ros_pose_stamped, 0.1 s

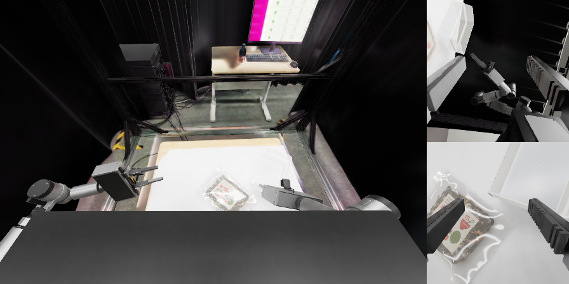R 364 -223 155, 57 18 -80, -9 -96 -28, 59. L 383 211 244, 26 -97 0, 22 6 97, 57. Base. Head 0 52. Camera 143 -1 738, 62 1 -79, 0 -100 -1
right_pose: {position: {x: 0.3635, y: -0.2226, z: 0.1552}, orientation: {x: -0.945, y: 0.085, z: -0.293, w: 0.120}}
right_gripper: {position: 0.0590}
left_pose: {position: {x: 0.3834, y: 0.2109, z: 0.2435}, orientation: {x: 0.685, y: 0.173, z: 0.010, w: 0.708}}
left_gripper: {position: 0.0566}
base: {forward: 0.0000, left: 0.0000, turn_left: 0.000}
head: {pan: 0.000, tilt: 0.906}

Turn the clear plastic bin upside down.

right_pose: {position: {x: 0.3712, y: -0.2370, z: 0.1443}, orientation: {x: -0.945, y: 0.116, z: -0.297, w: 0.074}}
right_gripper: {position: 0.0578}
left_pose: {position: {x: 0.3834, y: 0.2109, z: 0.2434}, orientation: {x: 0.685, y: 0.174, z: 0.009, w: 0.707}}
left_gripper: {position: 0.0548}
base: {forward: -0.0001, left: 0.0000, turn_left: 0.000}
